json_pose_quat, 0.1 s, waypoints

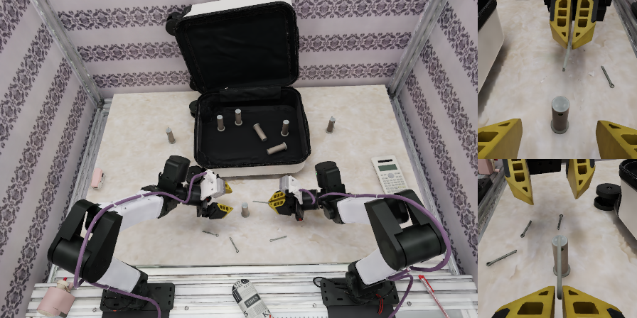R 233 -82 91, 9 94 -32, 99 -11 -5, 3. L 240 45 106, 4 -90 -44, -100 -5 1, 51. Camera -174 -15 977, 54 3 -84, -2 -100 -4
{"right": {"position": [0.233, -0.082, 0.091], "rotation": [0.404, -0.617, -0.530, -0.419], "gripper": 0.003}, "left": {"position": [0.240, 0.045, 0.106], "rotation": [0.366, 0.616, -0.585, 0.380], "gripper": 0.051}}

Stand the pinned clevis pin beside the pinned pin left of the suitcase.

{"right": {"position": [0.243, -0.084, 0.086], "rotation": [0.393, -0.609, -0.521, -0.451], "gripper": 0.000}, "left": {"position": [0.239, 0.044, 0.099], "rotation": [0.373, 0.606, -0.595, 0.374]}}
